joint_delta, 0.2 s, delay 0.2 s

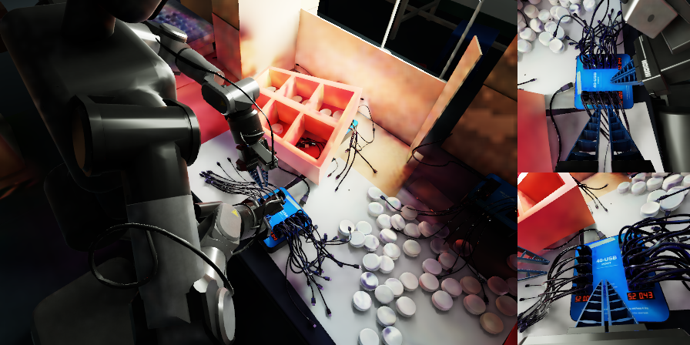R joints 18 -51 44 -121 35 40 6, 246 -203 60, 69 13 -71, -12 -95 -29, 4. L joints -61 23 -71 -93 -116 -55 -73, 281 -134 128, -3 -52 -85, -100 7 -1, 11. Camera -67 -559 890, 38 48 -79, 79 -61 0

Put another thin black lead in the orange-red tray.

R499500503506495503498501 L542467480565479532547499
